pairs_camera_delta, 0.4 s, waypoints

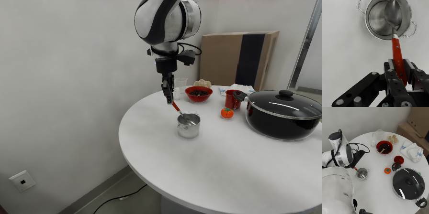R 36 -27 610, 13 89 43, -22 45 -86, 16. Camera 412, -6 -88 -46

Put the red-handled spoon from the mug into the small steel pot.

position x=-4 y=+13 z=+15 rotation rx=+0.8 ry=-1.1 rz=+0.7 grip=-16
